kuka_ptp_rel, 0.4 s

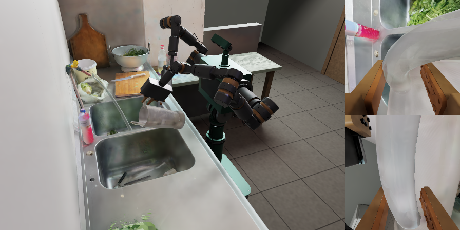R joints 40 97 120 106 128 43 -112, 418 70 524, 35 89 -28, 38 -40 -83, 24. L joints -50 77 25 -97 -112 49 16, 518 89 552, 50 -33 -80, -85 0 -53, 27. Camera 787 1241 1271, -28 -77 -57, -94 34 0

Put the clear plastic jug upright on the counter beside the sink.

R: PTP_REL {A1 -7.60, A2 -0.15, A3 -6.78, A4 -0.72, A5 -6.31, A6 16.26, A7 -12.98}
R: GRIP(0.0)
L: PTP_REL {A1 -9.82, A2 7.05, A3 7.58, A4 -9.88, A5 17.12, A6 -4.56, A7 -23.74}
L: GRIP(0.0)
